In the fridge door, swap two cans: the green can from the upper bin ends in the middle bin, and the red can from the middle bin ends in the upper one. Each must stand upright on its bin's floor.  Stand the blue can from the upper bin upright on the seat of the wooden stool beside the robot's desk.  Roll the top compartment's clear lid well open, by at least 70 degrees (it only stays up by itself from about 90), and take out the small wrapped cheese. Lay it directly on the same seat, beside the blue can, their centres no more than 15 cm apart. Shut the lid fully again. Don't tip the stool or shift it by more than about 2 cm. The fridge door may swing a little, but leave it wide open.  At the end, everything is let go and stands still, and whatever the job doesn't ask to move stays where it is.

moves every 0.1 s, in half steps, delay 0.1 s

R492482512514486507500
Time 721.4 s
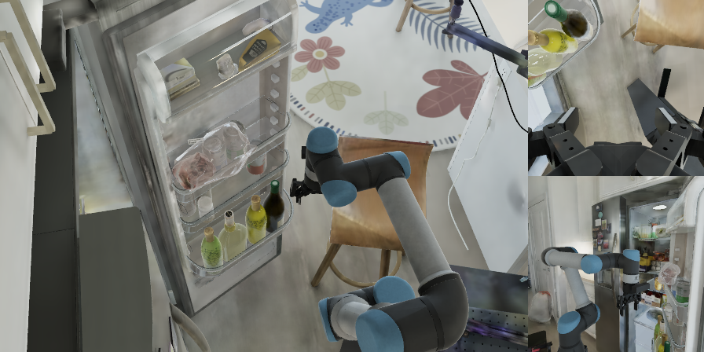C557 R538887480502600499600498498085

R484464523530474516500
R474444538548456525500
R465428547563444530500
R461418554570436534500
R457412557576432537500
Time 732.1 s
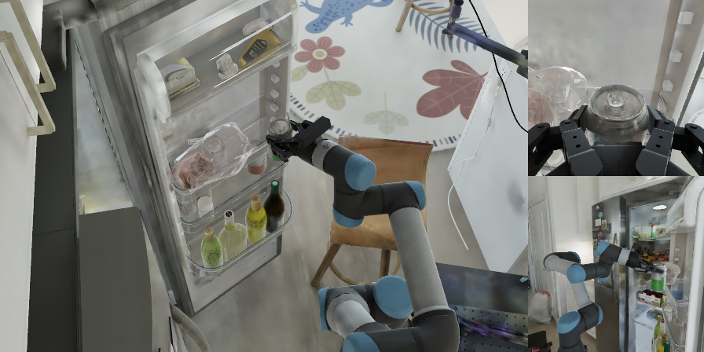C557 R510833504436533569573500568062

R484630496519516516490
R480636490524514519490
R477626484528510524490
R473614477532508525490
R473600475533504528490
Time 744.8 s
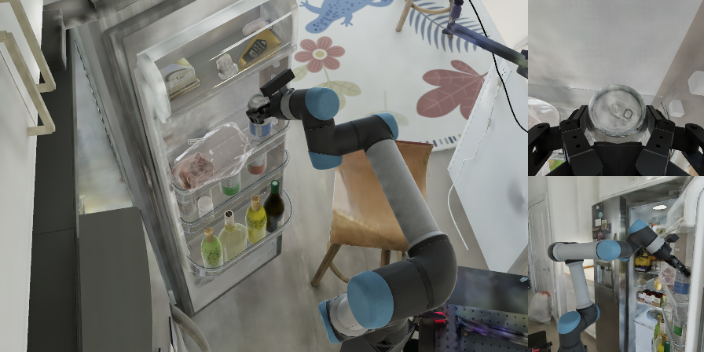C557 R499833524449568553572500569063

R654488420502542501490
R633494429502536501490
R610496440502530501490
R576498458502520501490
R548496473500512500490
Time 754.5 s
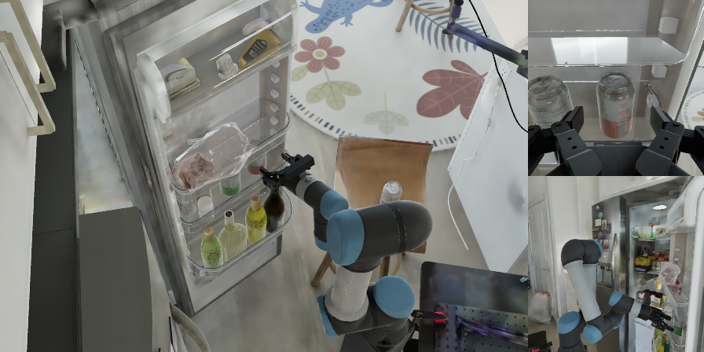C557 R506894521443534574579500561075

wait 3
R489506512500502500500
R477512527500506500500
R464520544500510500500
R453526557500512500500
R452528558500512500500
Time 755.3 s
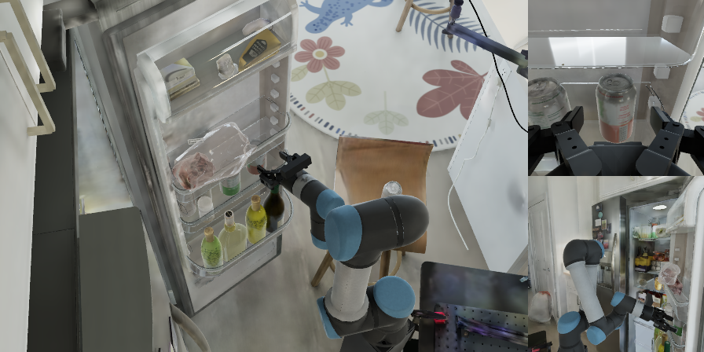C557 R504895523444534576580500559075

R453528557500512500500
R461524550500510500500
R466522543500508500500
R471518539
R475518536
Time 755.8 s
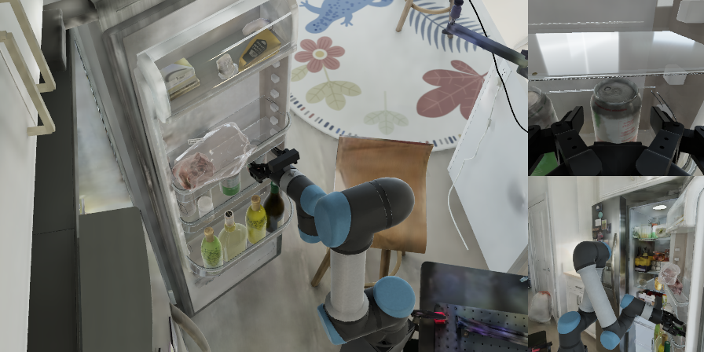C557 R498899532448534579584500555075

R477516536
R478516534
R484512526
R489508517
R493504510500500500460
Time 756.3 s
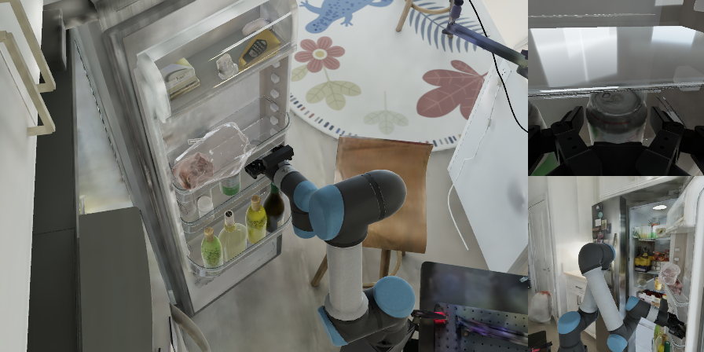C557 R494901537449534579584500554075

R497502505500500500460
R499502502500500500460
hold
R501500498500500500460
R501500498500500500460
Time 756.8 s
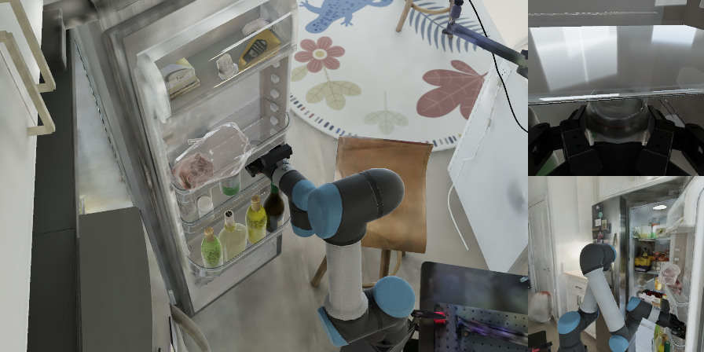C557 R494901538449534579584500554062

R501500498500500500460
R505488491505494503490
R506476483510488507490
R515466472523484516490
R520458461536482525490
R526458457548486534490
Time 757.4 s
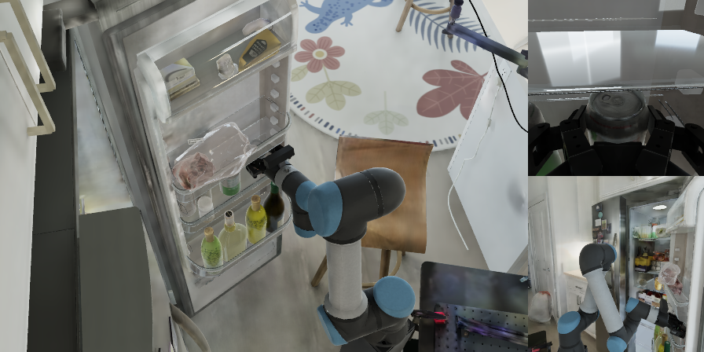C557 R494899536445529578582501557062

R530460455556490540490
R532464456560494545490
R532468456564498546490
R532474456565498549490
R531478457566500550490
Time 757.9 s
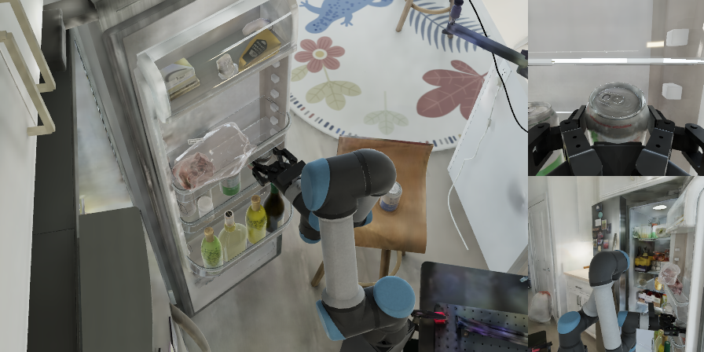C557 R498893530439495579579500561062

R532480456568500551490
R535482455568500551490
R539480450563500548490
R543476443558500545490
R545472440547500535490
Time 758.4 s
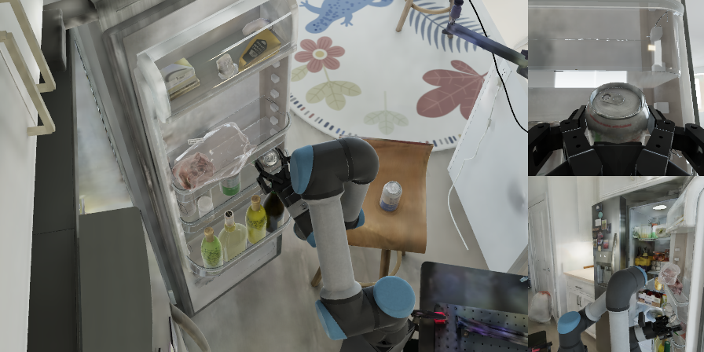C557 R503890524446454570579500561062

R545470438539500529490
R547466439527500521490
R546466441518500514490
R545462442504500502490
R545458444492500494490
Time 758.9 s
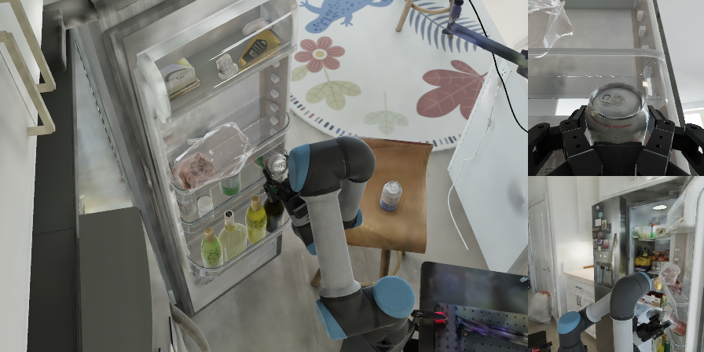C557 R509886515454435560579500561062

R535450453471500478490
R528444463455500465490
R515442476444500455490
R506444485437500452490
R498446490439500453490
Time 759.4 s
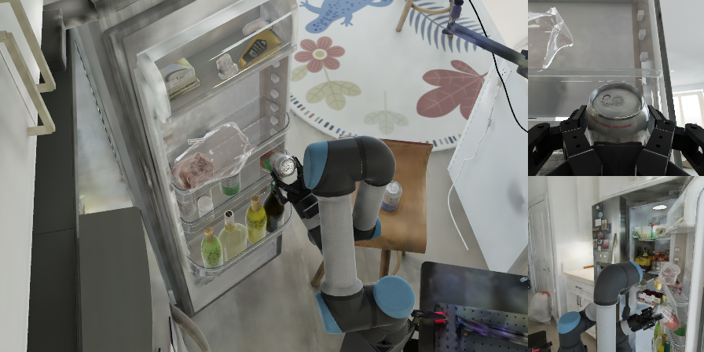C557 R514878509447451569579500561062

R495448493441500456490
R495450493449500460490
R495448493455500465490
R495446493460498468490
R497442492464498470490
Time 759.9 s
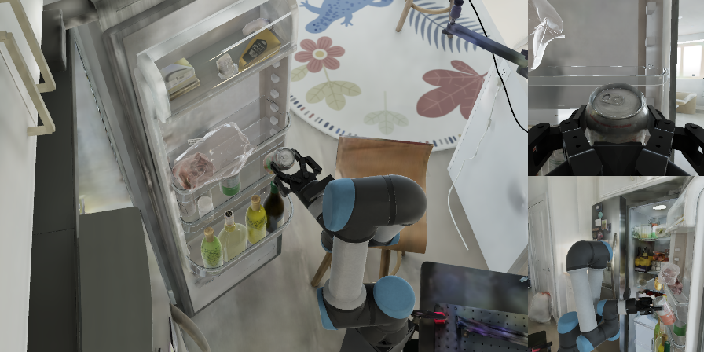C557 R513870509440486579579500561062

R497436492465498473490
R497430492466500474490
R496418494466500474490
R495408493466500474490
R495386493469500473490
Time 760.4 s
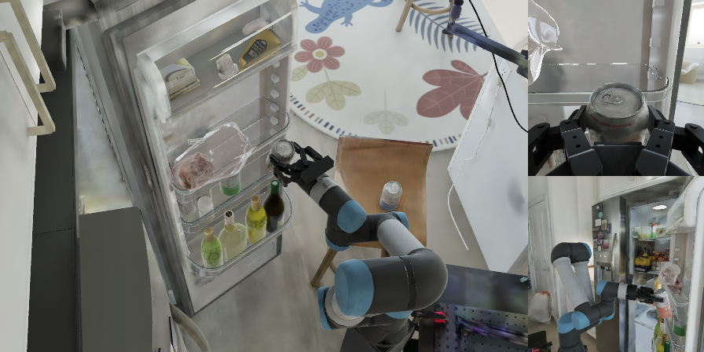C557 R513861509439510579579501561062

R495368493470500475490
R497352492475500478490
R497344492480500483490
R499360493487500486490
R499380493489500490490
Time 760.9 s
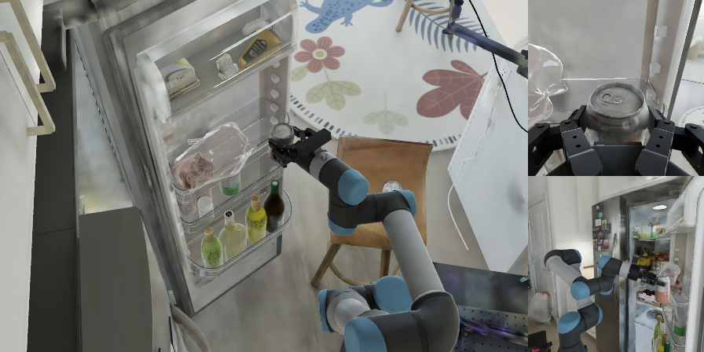C557 R512842509441529576579501561062

R498414495494500495490
R500444496
R500466496
R500480496
R499488497
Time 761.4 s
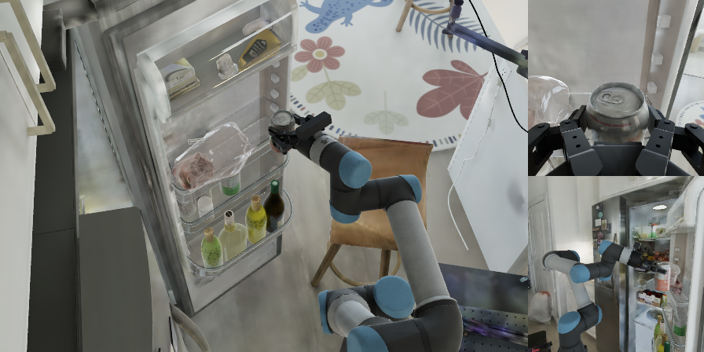C557 R512831509443534575579501561062

R499490497
R501492498
R501494498
hold
hold
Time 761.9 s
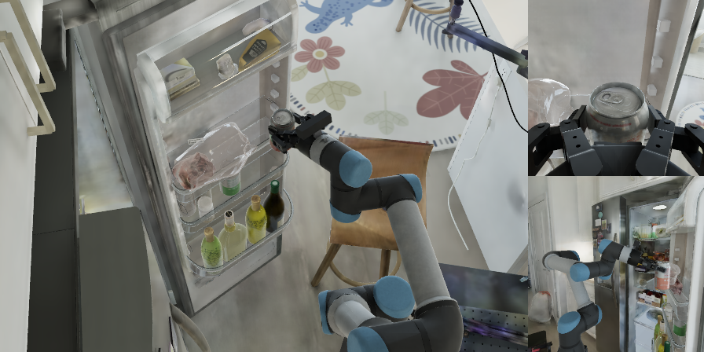C557 R512829509442534575579501561062

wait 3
R486504518
R473504535
R447504567
R427504593
R416504605
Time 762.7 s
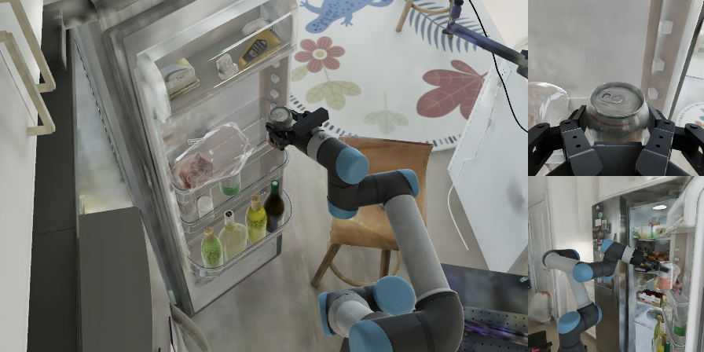C557 R509830512442534575579500561062

R411504612498500499490
R420518598
R433530582
R452560558
R466586539
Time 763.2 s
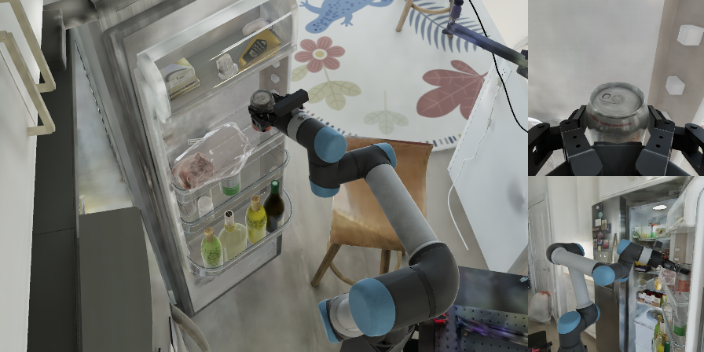C557 R498831527443534574579500561062

R478606525
R486620515
R489608508
R493594505
R495574502
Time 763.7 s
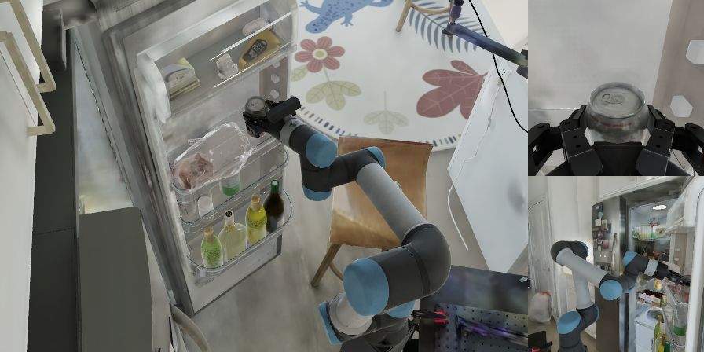C557 R494845532443534574579500561062

R496560500
R498550499
R498546499
R498534499
R498526499
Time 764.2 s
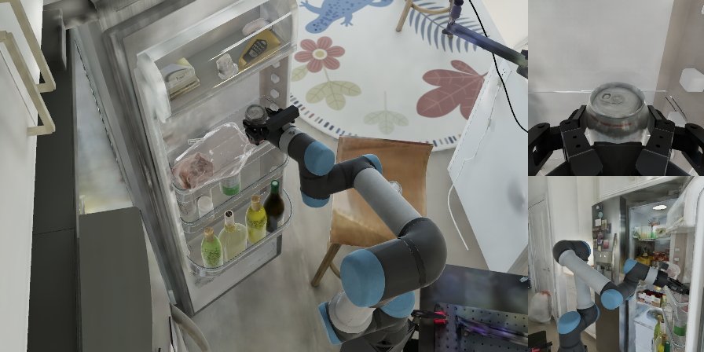C557 R494854532443534574579500561062

R498516499500500500517
R498512499500500500517
R498508499500500500517
R499508497500500500517
R499506497498500499515
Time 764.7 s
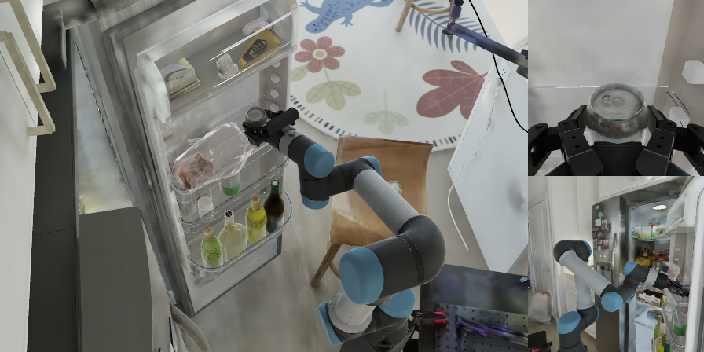C557 R494855532443534575579500561072

R499506497
R498504499
hold
hold
hold
